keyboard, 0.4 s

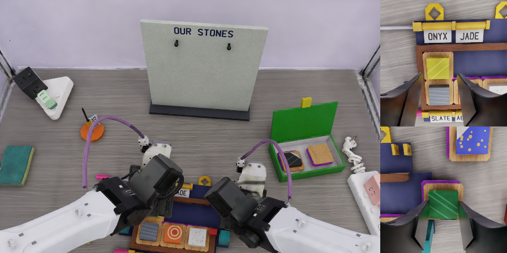R 121 819 270, 8 82 56, 99 0 -14, 39. L -80 781 297, 8 83 55, 99 1 -15, 48. Camera 861, 0 84 54, 100 -1 0

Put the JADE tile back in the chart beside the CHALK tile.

R> a1 x39 L> x1
